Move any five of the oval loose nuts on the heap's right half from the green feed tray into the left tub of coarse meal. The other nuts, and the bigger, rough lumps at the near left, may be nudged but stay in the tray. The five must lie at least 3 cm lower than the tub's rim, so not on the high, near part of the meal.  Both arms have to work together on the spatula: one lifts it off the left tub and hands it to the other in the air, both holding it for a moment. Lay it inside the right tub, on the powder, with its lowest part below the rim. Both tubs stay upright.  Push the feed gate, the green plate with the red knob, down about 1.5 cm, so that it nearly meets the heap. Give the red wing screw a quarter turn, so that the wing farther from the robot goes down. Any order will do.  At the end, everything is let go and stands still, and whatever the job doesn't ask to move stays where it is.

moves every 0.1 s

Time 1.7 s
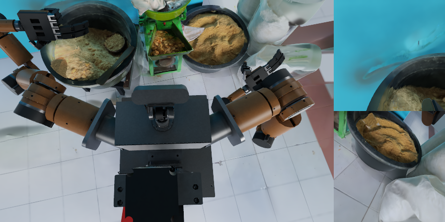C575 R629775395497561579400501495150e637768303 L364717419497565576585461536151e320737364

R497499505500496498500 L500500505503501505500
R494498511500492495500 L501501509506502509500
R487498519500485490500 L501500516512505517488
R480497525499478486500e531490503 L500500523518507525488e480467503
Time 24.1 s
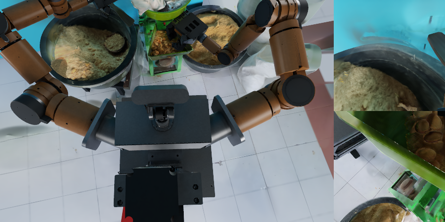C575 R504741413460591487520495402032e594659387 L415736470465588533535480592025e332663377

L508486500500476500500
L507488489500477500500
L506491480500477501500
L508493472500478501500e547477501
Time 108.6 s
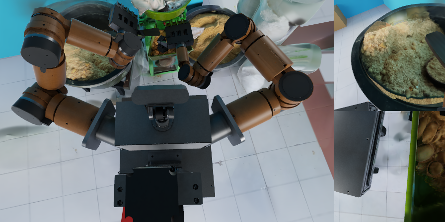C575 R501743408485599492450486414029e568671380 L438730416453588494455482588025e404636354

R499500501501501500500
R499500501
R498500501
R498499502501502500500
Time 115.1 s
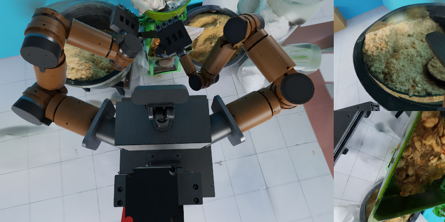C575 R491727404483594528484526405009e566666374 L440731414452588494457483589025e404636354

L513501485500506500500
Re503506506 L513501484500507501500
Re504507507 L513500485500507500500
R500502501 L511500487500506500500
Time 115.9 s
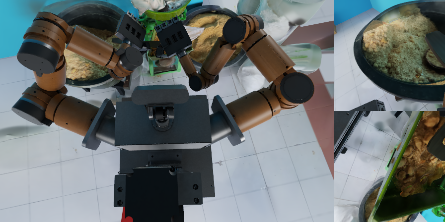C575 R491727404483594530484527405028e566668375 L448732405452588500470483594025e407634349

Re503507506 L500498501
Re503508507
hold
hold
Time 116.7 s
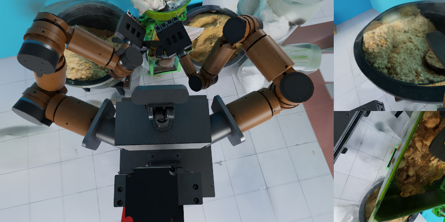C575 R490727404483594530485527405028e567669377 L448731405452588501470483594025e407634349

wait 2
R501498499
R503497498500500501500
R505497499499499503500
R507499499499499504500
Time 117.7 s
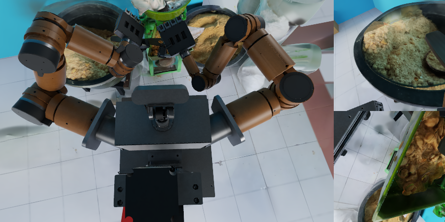C575 R493726403478593529484525405028e568670378 L447731407452588499467483593025e407634349

L485499517501492500500
L484499519500492500500
R503504503498501503500 L483499521500493500500
R506509506496503507500e505518511 L482499522500494500500
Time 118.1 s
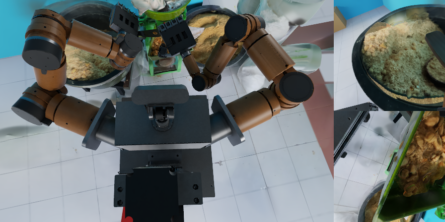C575 R494727404475593527482523404028e569671380 L438730416452588494455482588025e404635354

R508513511493505508511e509520514 L481499524500495499500
R509517515490506508511 L481499526500497499500
R508518513488509504500 L480499529e477504522
R508520509486512500500 L480499532e473505524
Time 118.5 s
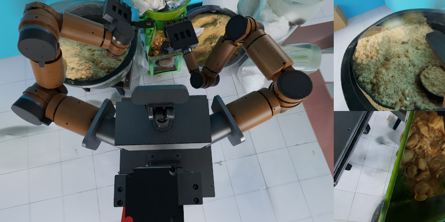C575 R497733409470594517471508405039e572678384 L430729427453588493453482586025e397636360

R505517503486512497500 L482500537500504500500
R504517498485512493500 L484499542500507500500
R501511497488508495500 L487499545499510500500
R499507497491505498500 L489500546500513500500
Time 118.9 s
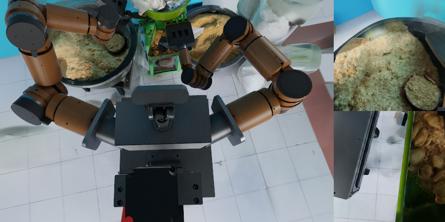C575 R499740410479598501455492411039e570680384 L424729445452588498463482591025e382638368

R500504499495503499500e496490495 L490501540500514499500
Re497488494 L491502536499515499500
L491503530500515500500
L491504525500515500500
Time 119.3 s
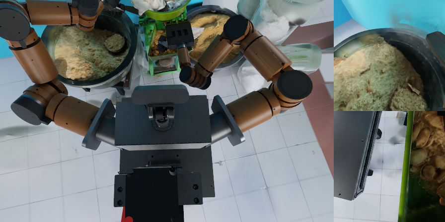C575 R499741409480598497453488413039e569677382 L419730463453588511489482598025e361643374

L493506521499516499500
L494506518500515499500
L495506513500515500500
Re498493496 L496508509499516500500
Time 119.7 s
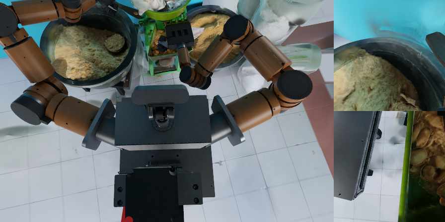C575 R499742409480598497453488413039e569676382 L418732469458588523515482597025e346652376

Re498493496 L496508505500516499500e467525504
L496509501500516499500
L494509496500515500500
L493510491499514500500
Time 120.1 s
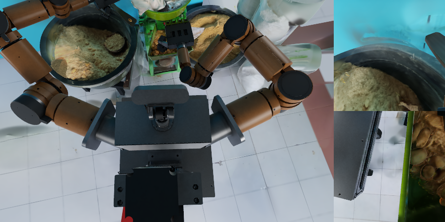C575 R499741409480598497453488413039e569675382 L416736469465588533539482590025e333662377

L492509489499513499500
L491509487500513499500
L492509485500512500500
L493508483500511500500
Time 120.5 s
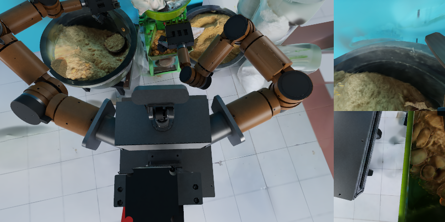C575 R499741409480598497453488413039e569675381 L413740462472588539557482580024e324670375

L494507483500510500500
L494507485500509499500
L496504490500506499500
L497503494499503500500e498500498
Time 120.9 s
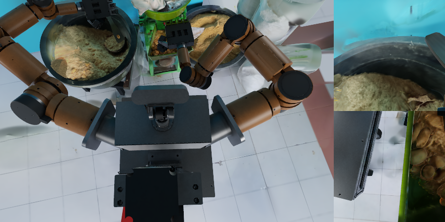C575 R499741409480598497453488413039e569675381 L411743456478588542566482573024e319675373

L499501497
hold
hold
hold
R501501502501504503494 L500507497503502501500
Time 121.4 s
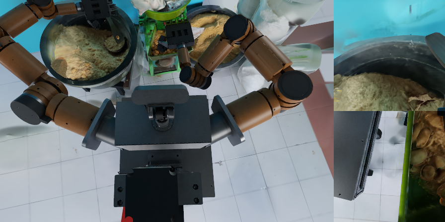C575 R499741410479598498452488413036e568676381 L411743455478587543567482572024e319675373

R501503504501507507494 L500515493505504501500
R499505505501508508494 L500522489506506502500
R498504506501510508494 L500526488508508503500
R497504504500505504500e492501494 L502524488508508503500
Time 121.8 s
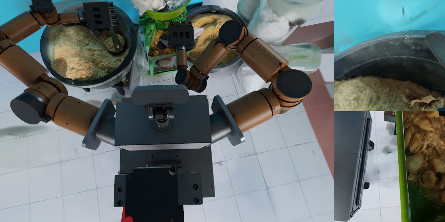C575 R499743412468595502443483420025e565681380 L411753451479581555575477562025e316682373

R497503503e497493495 L504520488508508503500
R498499503 L511504489510510505500
R497500503 L518489490511511506500
R498500502 L521482491512512507500
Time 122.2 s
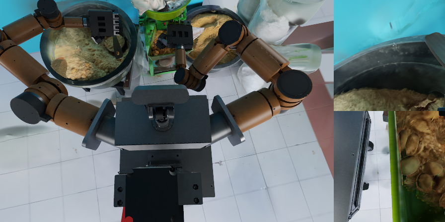C575 R497743413468595503443483420026e564679379 L417753447483569570586475545025e317683374

L522482491513513507500
L522482492513513507500
L522482491512512508500
L522481491513513508500
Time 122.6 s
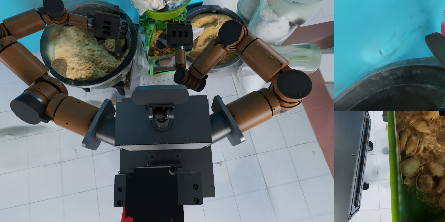C575 R497743413468595503443483420026e564679379 L426746444489554583594479526024e322675376

Re498495497 L522481492513513507500
Re498495497 L518485493510510505500
L514488494508508505500
L507494497504504503500
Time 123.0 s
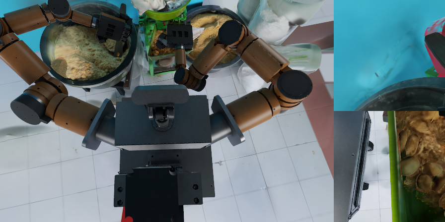C575 R497743413468595503443483419026e564678378 L434739441500539592599486506024e328668377

L502499499
hold
hold
hold
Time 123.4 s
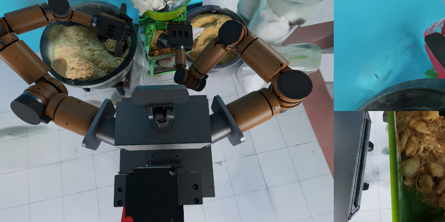C575 R497743413468595502443483420026e564678378 L434738441500538592599486506024e328668377

hold
hold
hold
hold
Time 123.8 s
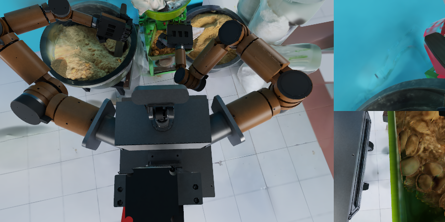C575 R497743413468595502443483420026e564678378 L434738441500538592599486506024e328668377

hold
L495504502497497498500
L490508504494494496500
L481515508489489494500
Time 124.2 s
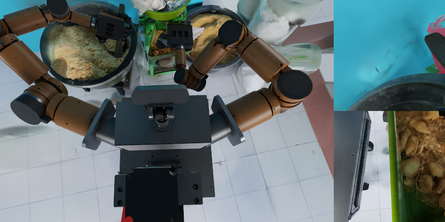C575 R497743413468595502443483420026e564678378 L432740441497542590598483511024e326670377

L474521511485485492500
L472522511484484491500
L472522511484484490500
L472522511484484490500
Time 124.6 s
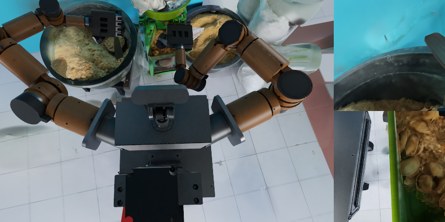C575 R497743413468595502443483420026e564678378 L419751446484567573587475542025e318680374

L472522511483484491500
L480502514484485492500
L488483517485485494500
L497470522488485495500
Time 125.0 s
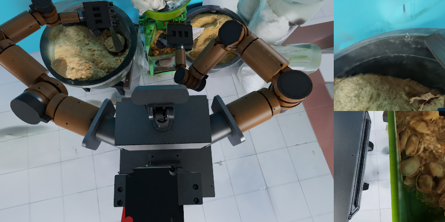C575 R497743413468595502443483420026e564678378 L411749453478585549570479568025e317680373

L502464525490485496500
L506473526496485499500
L509485527500485501500
L510489522500485500500
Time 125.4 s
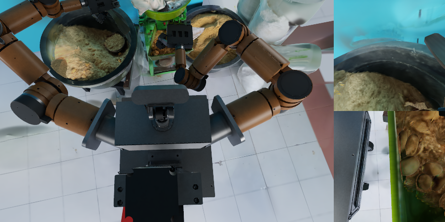C575 R497743413468595502443483420026e564678378 L413739465470588537551482584025e326667375

L509489519501484500500
L509488514500482500500
L509488509500480501500
L507489500500478501500
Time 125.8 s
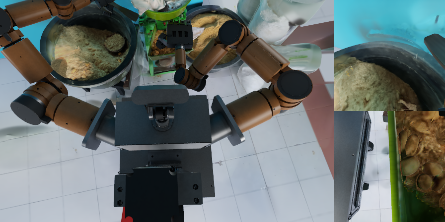C575 R497743413468595502443483420026e564678378 L416734470460588525522482596025e341656377

L505489491500476501500
L506490482500476501500
L508492474500477501500
L510494464501478501500
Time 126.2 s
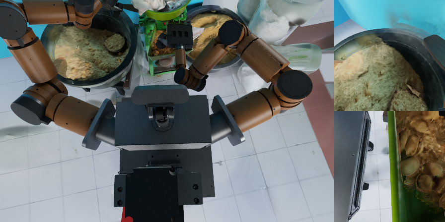C575 R497743413468595502443483420026e564678378 L418730463454588510488483598025e360644374

L512495455501477501500
L514499443500480501500
L515501435500482500500
L520502441500489501500
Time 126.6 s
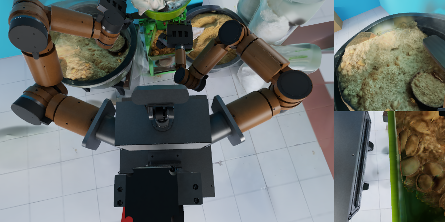C575 R497743413468595502443483420026e564678378 L425730436453588494455482587025e388637365

L525502448500495501500
L525501458
L525502465500502500500
L518501476500503500500
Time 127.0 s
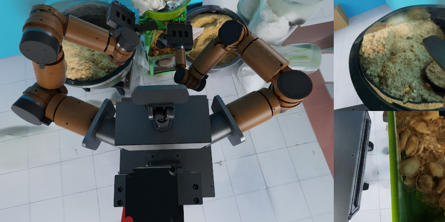C575 R497743413468595502443483420026e564678378 L436731419453588493453482587025e401637358

L511500486500503501500
L505500494
hold
hold
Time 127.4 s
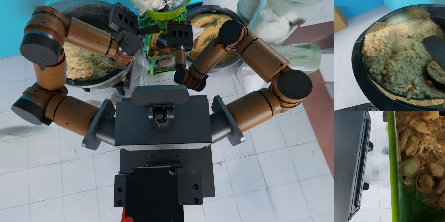C575 R497743413468595502443483420026e564678378 L438731416452588494455482588025e403637356

hold
R499501500
R499502500
R499501500
R500500500
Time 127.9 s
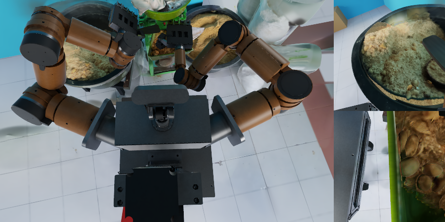C575 R497743413468595503443483420026e564678378 L438731416452588494455482588025e403637356

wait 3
R499500501
R498500501
R498500501
R498500501
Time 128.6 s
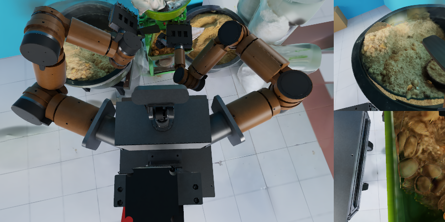C575 R497743414468595503443483420026e564678378 L438731416452588494455482588025e403637356

R498500501
hold
hold
R499500500
hold
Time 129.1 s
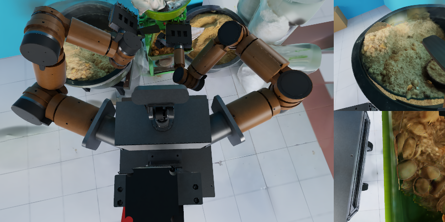C575 R496743414468595503443483420026e563678378 L438731416452588494455482588025e403637356

hold
hold
hold
R499501500500500500485
R499501500500500500485
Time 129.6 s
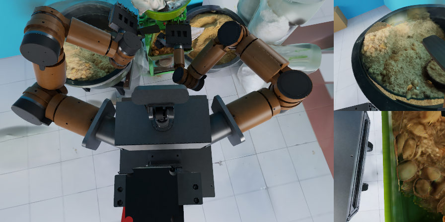C575 R496744414468595503443483420009e563678378 L438731416452588494455482588025e403637356

R500501500
R500502500
hold
hold
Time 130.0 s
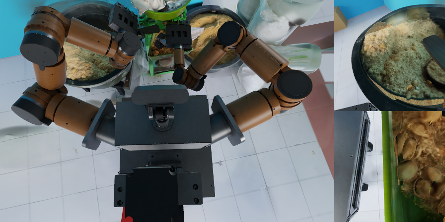C575 R496744414468595503443483420010e563679378 L438731416452588494455482588025e403637356

R500501500
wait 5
R500500500
R500499499
R499498499499499501516
R499498499499498501516
R500499500499498500505
R500500500499498500500
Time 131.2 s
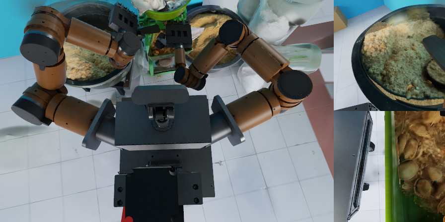C575 R496744414467595500445481418025e565678379 L438731416452588494455482588025e403637356

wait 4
R499501500
R498501499499500501500
R498501499
R498502500
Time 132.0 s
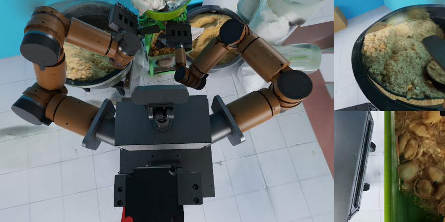C575 R495744414467594499446480418025e565677379 L438731416452588494455482588025e403637356

R498501500
R499501500
hold
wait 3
R500500500498500499500
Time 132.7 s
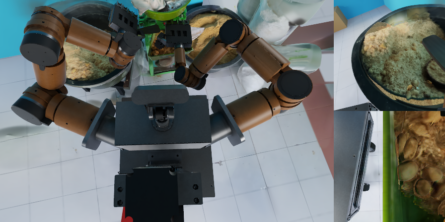C575 R495744414467595499446480418025e565678379 L438731416452588494455482588025e403637356

R501500500497499498500
R500501500498499497495
R500501500498499497495
R499501499498499498494
